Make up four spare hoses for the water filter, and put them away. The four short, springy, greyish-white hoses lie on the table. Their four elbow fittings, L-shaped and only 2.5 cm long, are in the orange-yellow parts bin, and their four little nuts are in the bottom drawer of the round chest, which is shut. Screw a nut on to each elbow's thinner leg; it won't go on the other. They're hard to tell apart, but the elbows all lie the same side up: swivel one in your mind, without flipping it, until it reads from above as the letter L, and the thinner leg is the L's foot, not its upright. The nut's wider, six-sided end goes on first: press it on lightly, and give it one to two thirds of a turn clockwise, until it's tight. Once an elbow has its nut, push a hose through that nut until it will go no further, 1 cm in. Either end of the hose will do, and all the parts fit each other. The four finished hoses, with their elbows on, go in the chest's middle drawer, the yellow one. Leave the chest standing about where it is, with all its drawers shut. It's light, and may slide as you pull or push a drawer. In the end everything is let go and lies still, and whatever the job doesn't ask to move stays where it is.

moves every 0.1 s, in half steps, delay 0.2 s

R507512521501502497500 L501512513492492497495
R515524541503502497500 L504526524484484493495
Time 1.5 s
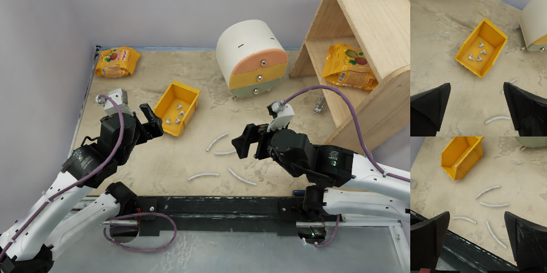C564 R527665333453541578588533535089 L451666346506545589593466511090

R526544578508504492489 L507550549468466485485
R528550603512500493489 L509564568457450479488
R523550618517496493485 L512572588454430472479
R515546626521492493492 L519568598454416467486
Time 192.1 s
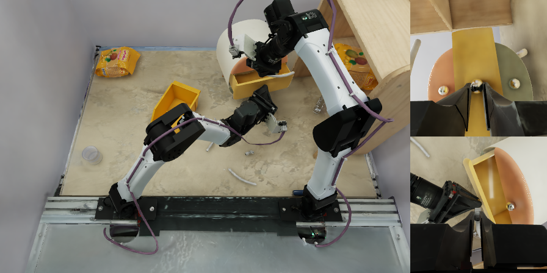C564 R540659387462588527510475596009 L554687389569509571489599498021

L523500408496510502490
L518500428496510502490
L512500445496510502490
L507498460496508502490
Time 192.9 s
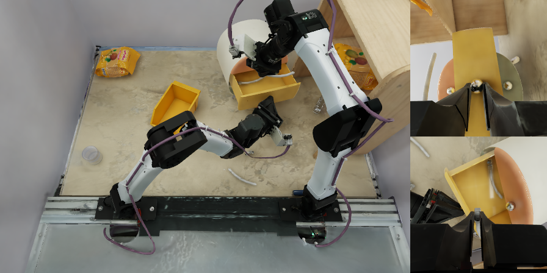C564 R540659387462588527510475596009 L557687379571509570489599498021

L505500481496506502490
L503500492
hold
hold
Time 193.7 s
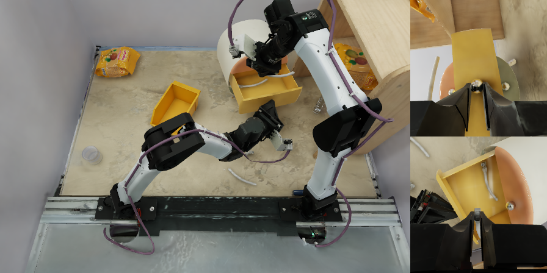C564 R540659387462588527510475596009 L557687375573511568488599497021

L504500494499500498518
L504500490499500498517
L499494492
R493514514511496500492 L492490475503494497500
R485528526521490498492 L489488457503492497500
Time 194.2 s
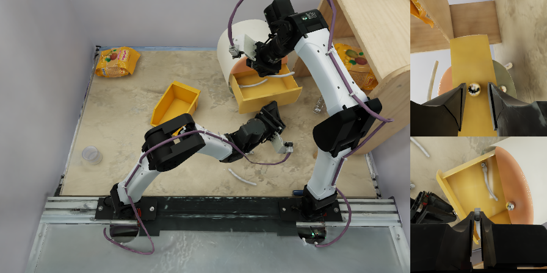C564 R540659387462588527510475596009 L559688372575514565487599495038

R478546541530486499492 L477496445482490494500
R469536556541480500492 L469498446464486491500
R470530553535482501492 L449514454431476490500
R470528547523484499492 L436532455407470491500
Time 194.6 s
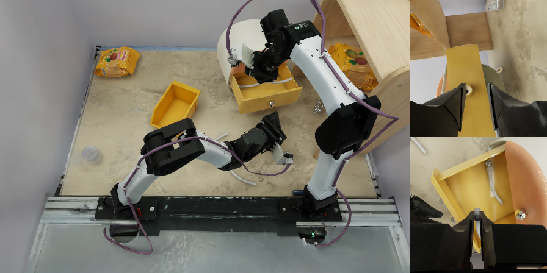C564 R540672389464589527508474596009 L559692361578521560484598486038

R473532535509486496492 L428556456390460496500
R479550524497490493492 L426578451380454502500
R483566516490490491492 L433588452376444508500
R484564513490492491492 L447574455377436512500
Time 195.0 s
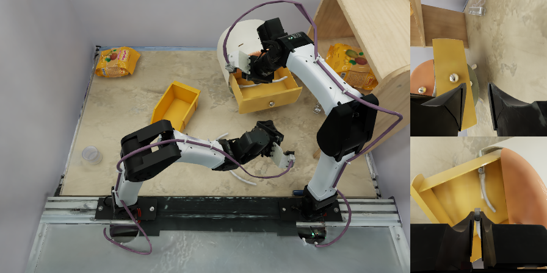C564 R539677393464588531504468595009 L551694352573544553493581442038

R486548512493492494492 L455550469384424513500
R486536514498492496492 L457544479388416518500
R486524512499492498492 L455560486399418527505
R485516511502492499492 L450580484407424536505
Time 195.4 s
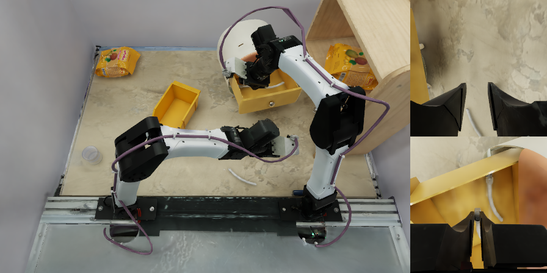C564 R539686394467591524502475597009 L548697345560571536514536408038

R488510507502494499492 L451596486431442537500
R488506507502494499492 L459598491452458535500
R487506505502494499514 L469574498474476526500
R487506505502494499514 L483546511489486515500
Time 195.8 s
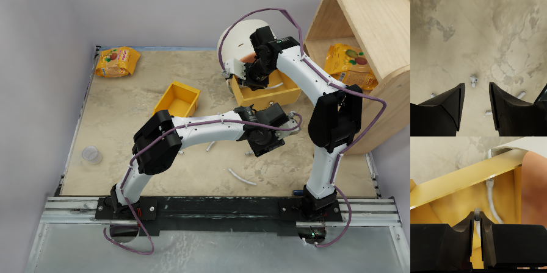C564 R538687395467591524502475597009 L544706341540590518539501408042

R489504505502494499513 L494520522499492507500
R491502504 L501508530505494502500
R493500503 L503508533508496503500
R497496503 L504508535508496503500
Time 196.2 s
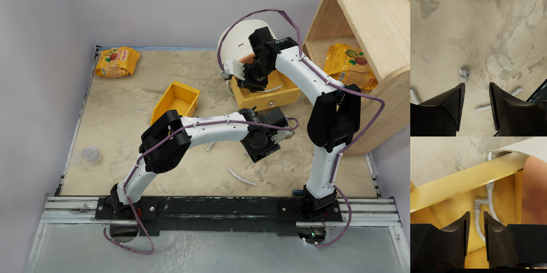C564 R537688395467592523500475597022 L541711338534593512543496410042

R499494503 L503510533508496503500
R499494503 L497514523506498504500
R499494503 L493514514507500506500
R499478498505500502500 L498506505505502502500
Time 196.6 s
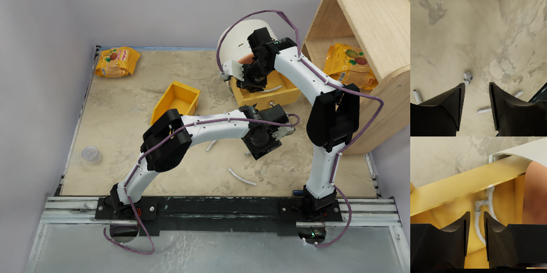C564 R537689395467592523499475597022 L542711341534593514546497411042

R500460494508500503500
R500436489513500505500
R502412488518500508500
R503384486526500511500
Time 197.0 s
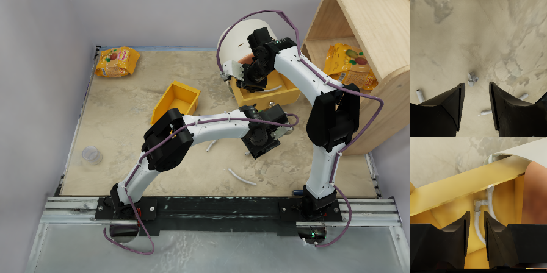C564 R537688395467591523499475597022 L541712342533593516546499411042

R505366485529502514500
R507370484529502514500
R505384485524502512500
R505422485516502508500
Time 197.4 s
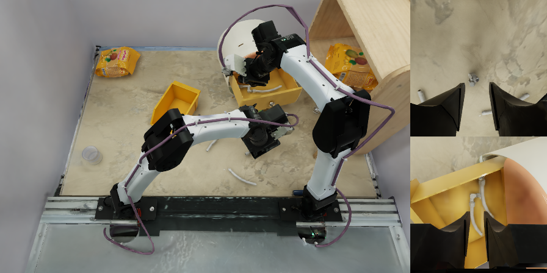C564 R537674395462586534500463593022 L542712343533593516545500411042

R505452485509502505500 L497502497
R505474485 L497502497
R505480485 L497502497
R505480485
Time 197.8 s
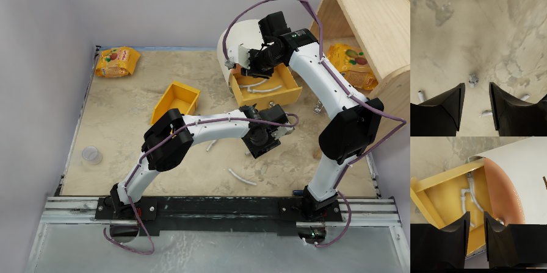C564 R537667395460583539501458591022 L542712343533593516545500411042

R505480487
R505482487
R506486489
R503496492
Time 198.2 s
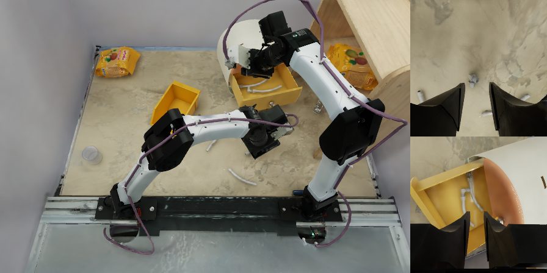C564 R537665394459582540501456590022 L542712342533593516545500411042

R502506495
R502512499
R502512499
R500512500
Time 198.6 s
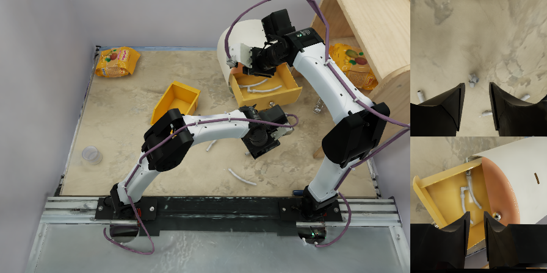C564 R537663393459581541502455589022 L542712342533593516545500411042

R500512500
R500510500
R500510500
R501506502
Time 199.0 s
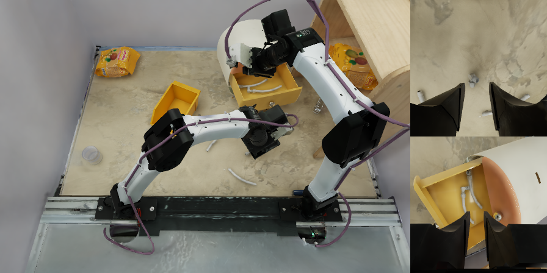C564 R537663393459582541502456590022 L542712342533593516545500411042

R499506503
R499504503
R499504503
R499504503
R499504503
R499504503
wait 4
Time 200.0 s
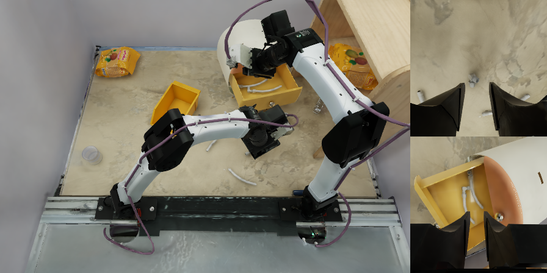C564 R537664393460582540502457590022 L542712342533593516545500411042

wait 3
L501510497498502505500
L503524492497504508500
L507526486497504508500
L513530484497506508500
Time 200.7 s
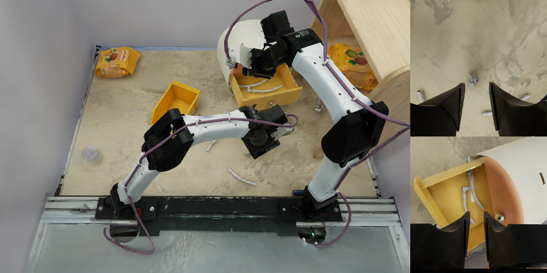C564 R537664393460582540502457590022 L541712342532593516545500411042

L519524479498504505500
L523514477
L523506486
L517504495
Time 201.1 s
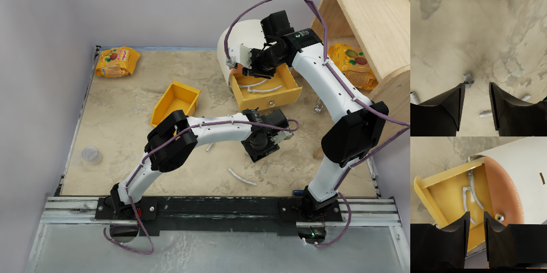C564 R537664393460582540502457590022 L541716339529595514543500410042

L514502512
L507500523501498497500
L506498530
L503496533502498495500
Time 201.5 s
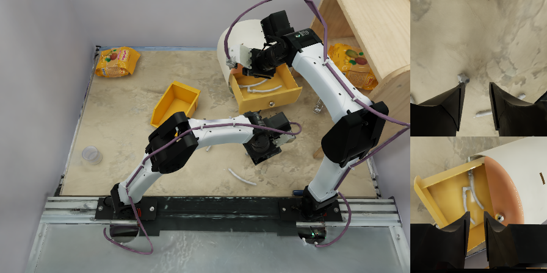C564 R537664393460582540502457590022 L542715338530594513542500409042

L505496533
L507496527
L509496518
L512496514
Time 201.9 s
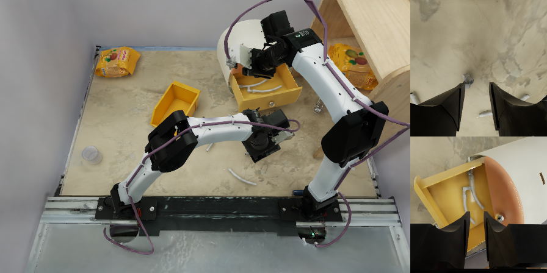C564 R537664393460582540502457590022 L541715340530594514544500410042

L512498512
L512498512
L511498511
L509498507
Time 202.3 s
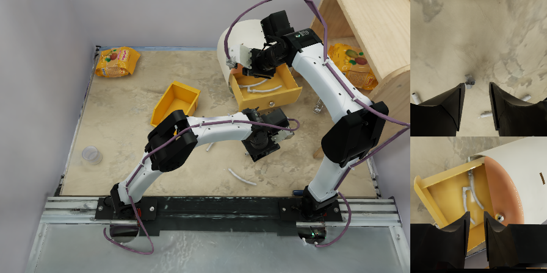C564 R537664393460582540502457590022 L542715341530594515543500410042

L508498503
L506502500
L502506499
L499508498
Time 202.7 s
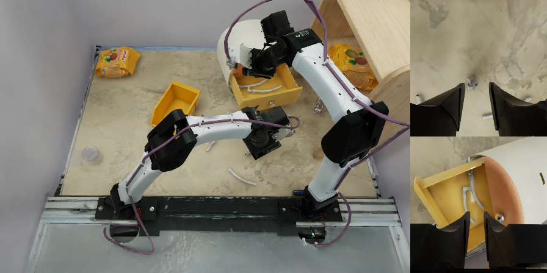C564 R537664393460582540502457590022 L543714342532593516543500410042

L498508496
L499504498
hold
hold
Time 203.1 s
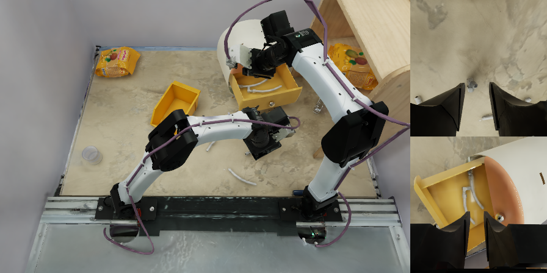C564 R537664393460582540502457590022 L543715342532594515543500410042

hold
L498506490498500505500
L498514479497500508500
L501514471497500508500
L499512466497500508500
L502506462498500505500
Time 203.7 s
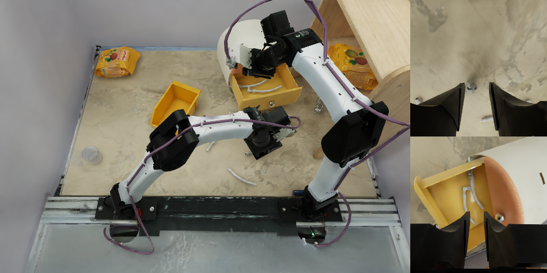C564 R537664393460582540502457590022 L544716342532594515543500410042

L506502461
L503502471
L498502479
L491494499500494504500
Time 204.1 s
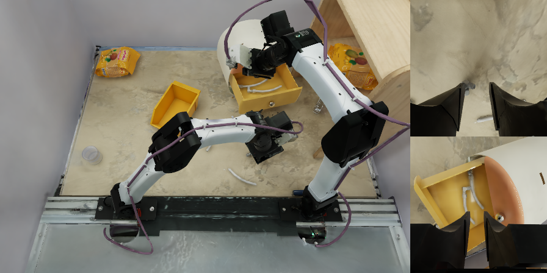C564 R537664393460582540502457590022 L545716338531594513541499409042

L484488513499494503500
L482488525501496502500
L480492534502496499500
L480492530
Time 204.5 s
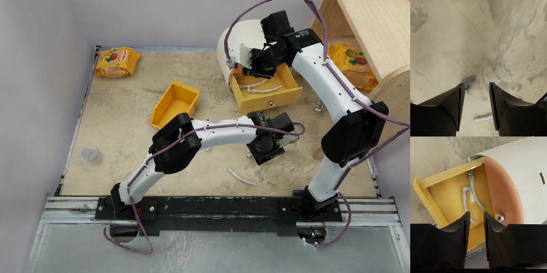C564 R537664393460582540502457590022 L545716338531594513541499409042

L486492519
L493492503
L496492495
L496492495
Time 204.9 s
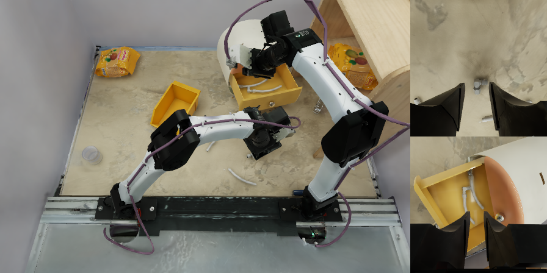C564 R537664393460582540502457590022 L543716343531594514544500410042

L496492495
L496492495
L496492495
L496492495
L498490496
L502486499
L504488500
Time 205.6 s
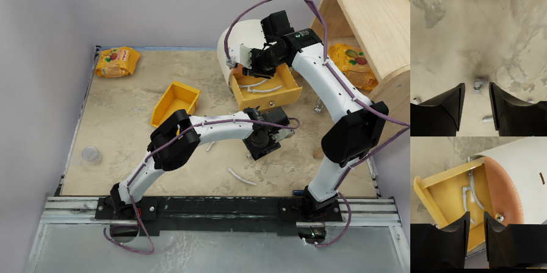C564 R537664393460582540502457590022 L542716342530594514543500410042

L502494499
hold
hold
hold
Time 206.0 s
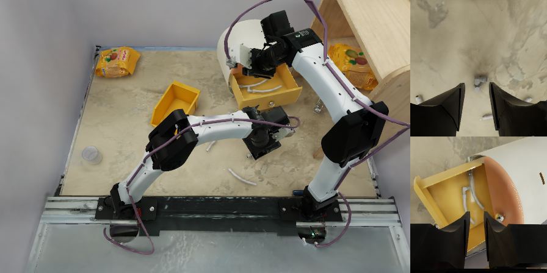C564 R537664393460582540502457590022 L543715342531594515543500410042

L503510497496496500500
L505516491493492499500
L505524491491492499500
L506532493492492501500
L502534495493492503500
L500538496495494504500
L498540494494494507500
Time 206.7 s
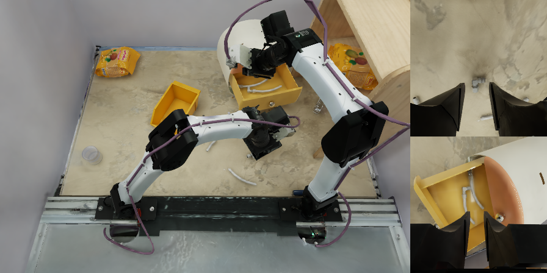C564 R537664393460582540502457590022 L544715342533593513544498410042

L496542495494494507500
L494542496494494507500
L494542496494494507500
L495542493494496507500
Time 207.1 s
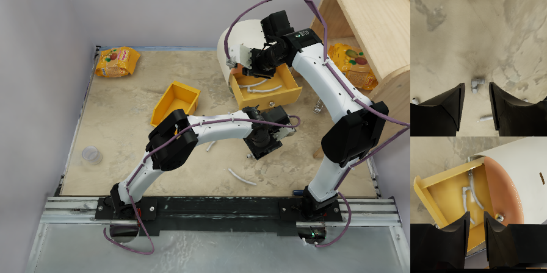C564 R537664393460582540502457590022 L544714342534593514544497410042

L493544494495496509500
L493544494495496509500
L491540495495496509500
L492528497496496506500
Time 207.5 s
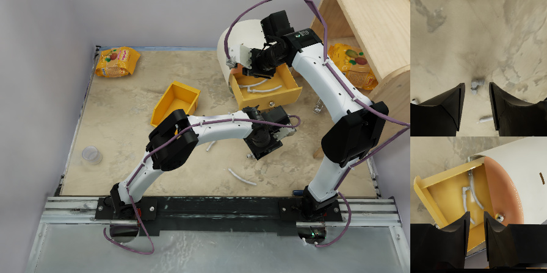C564 R537664393460582540502457590022 L544716342533593513545497411042

L495512498
L497504499
L497504499
L497504499
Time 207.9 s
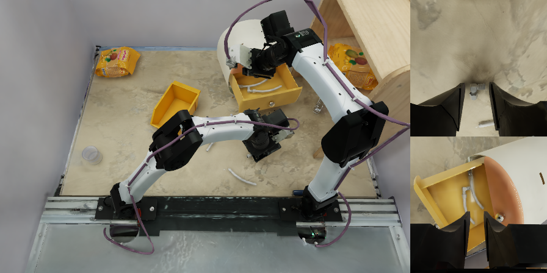C564 R537664393460582540502457590022 L544719342531594513546497411042

L498504496
L498504496
L497504497
L497504499
L497504499
L497504499
L497504499
L497504499499500503460
L497504499499500503460
L498504496498502501472
L498502496498502501483
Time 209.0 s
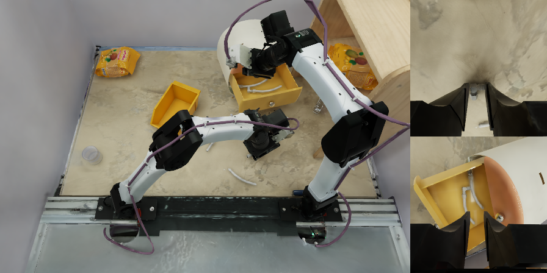C564 R537664393460582540502457590022 L544719342531594513547497412019

L498502496498502501483
L498504496498502501483
L498480496501502497490
L499458498503502497490
L486430493501492491490
L472404490499484487490
L443378476487462479490
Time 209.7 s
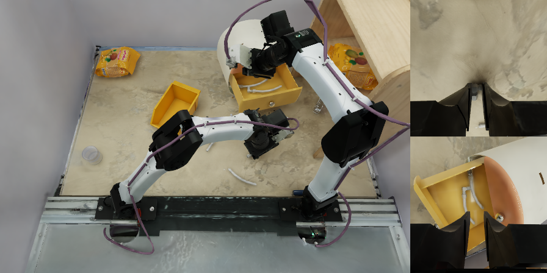C564 R537664393460582540502457590022 L543719342531594513547497412019

L429354471479446470490
L409344468467426462490
L398344477456412457490
L389360483446404458490
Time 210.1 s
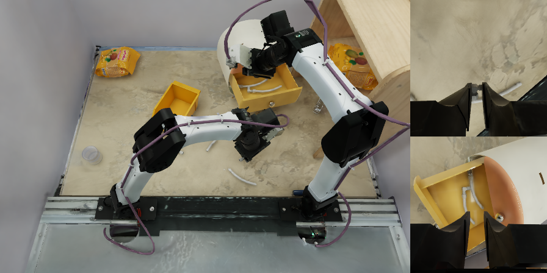C564 R537664393460582540502457590022 L531707335534594510564485424019

L389374483435402458490
L388396486426402463490
L386412486419406466490
R482496483496488495500 L390428496415410472490
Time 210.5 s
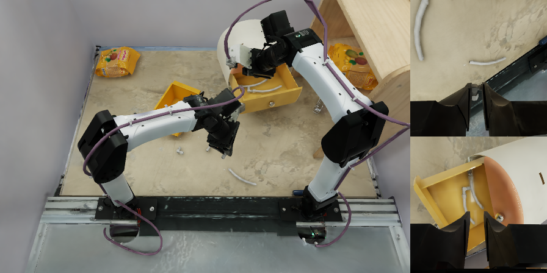C564 R537664393460582540502457590022 L511691334547588506585457471019

R464494470492476492500 L392442501409414475490
R431498438483454485500 L398454510408418475490
R408516408473438477500 L399464513406422476490
R400554383464428471500 L403470516404424477490
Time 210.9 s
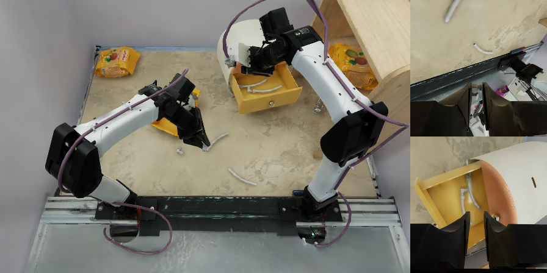C564 R533660392457582539495455589022 L493685339556583497578448534019

R405582370461424468500 L407476521404424477490
R426612368461430468500 L416484522407430478490
R440622380464434471500 L422484521412434480490
R451634391469440476500 L443478515428448482490
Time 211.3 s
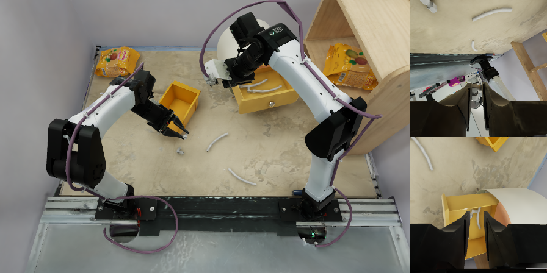C564 R515666377458590514459468585022 L476686347566575489548469582019

R459650396469444478500 L458472513444458484490
R462662403472450479505 L482462508467476488490
R460660413476452484505 L495458504483486490490
R459654422478456488500 L503458503492494492490
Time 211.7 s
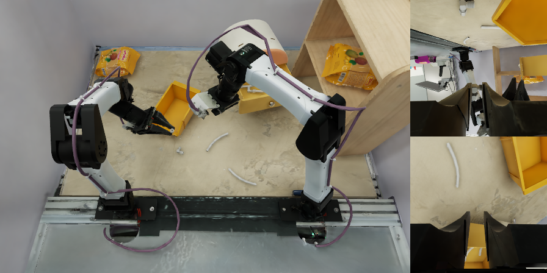C564 R507685363468594492434483573023 L467688349572567484525496597019

R462650425478458489500 L504462505495496493490
R477632440480470489500 L502462506497496493490
R492616454480478489500 L502462506497498493490
R503576466485488491500 L502468504498498494490
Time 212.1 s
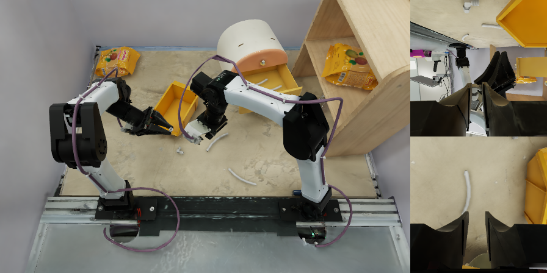C564 R499705354476595480420492559026 L467687349573566483524498597019

R511546474486492493500 L501480497
R516526472489496494500 L500490494
R518520471486496493500 L500496494
R520520470486496493500
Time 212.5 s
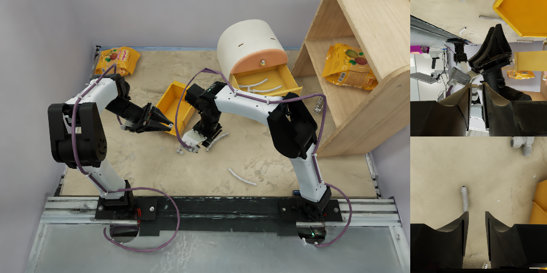C564 R497712354477595478418493556026 L467684350575564483522499597019

R521520467486496493500
R522520469488498492500
R520518475490498491500
R513508484493498494500
